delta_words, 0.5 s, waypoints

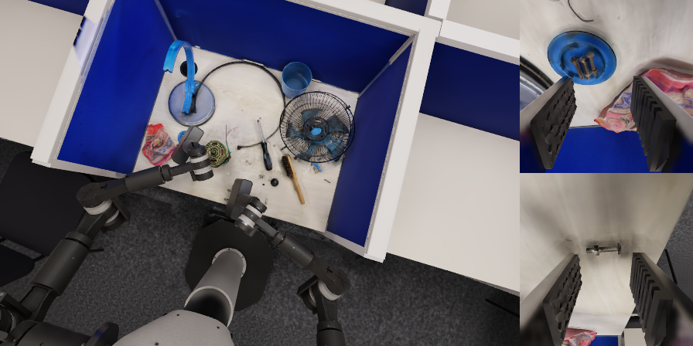R -117 1204 20, -41 90 12, -29 0 -96, 32. L -299 1173 228, -38 88 27, -52 3 -85, 35. Camera 1228, 0 100 9, 100 0 0

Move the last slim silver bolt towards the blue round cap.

R right 56 up 38 near 5 tipaway 3 cw 25 tipleft 2 open 4 L right 33 up 20 near 115 tipaway 3 cw 32 tipright 11 open 1
